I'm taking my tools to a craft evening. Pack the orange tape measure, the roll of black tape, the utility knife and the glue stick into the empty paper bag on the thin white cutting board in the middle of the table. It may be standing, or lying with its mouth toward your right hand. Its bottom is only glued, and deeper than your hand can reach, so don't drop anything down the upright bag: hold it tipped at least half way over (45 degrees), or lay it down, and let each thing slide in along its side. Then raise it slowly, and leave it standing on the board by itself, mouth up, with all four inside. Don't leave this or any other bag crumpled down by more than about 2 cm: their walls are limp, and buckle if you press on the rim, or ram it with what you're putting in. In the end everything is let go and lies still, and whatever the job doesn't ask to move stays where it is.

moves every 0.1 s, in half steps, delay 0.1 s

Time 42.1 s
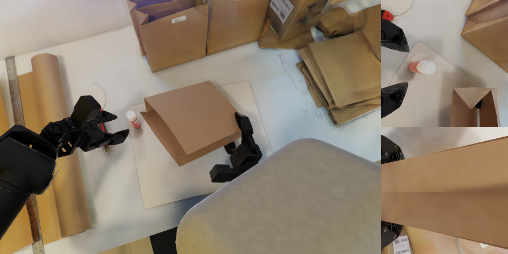C575 R531707311477537590536417543069e611650212 L446703306545579542569499427055e403617202

L515518516
L515518516
L515516514
L515516514
L510510509
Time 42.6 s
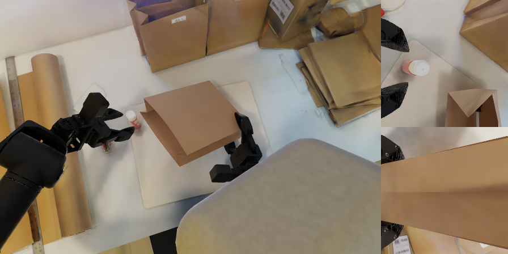C575 R531707311477537590536417543069e611650212 L450707309545579542569499427055e405620206

L510510509
L510512511
L510512509
L508510508
L510510511
